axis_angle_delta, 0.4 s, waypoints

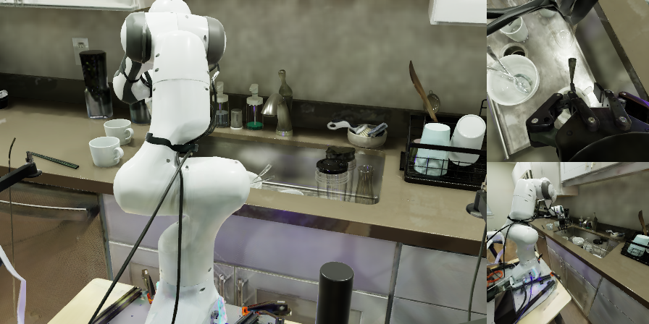R 501 233 -3, -18 -45 -88, -93 36 1, 40. Camera -741 -364 604, 87 28 -40, 31 -95 0

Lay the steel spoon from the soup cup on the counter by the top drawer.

position: 1.2 -1.2 -1.6; rotation: 0.71 -0.70 -0.07 0.9; gripper: 3.9
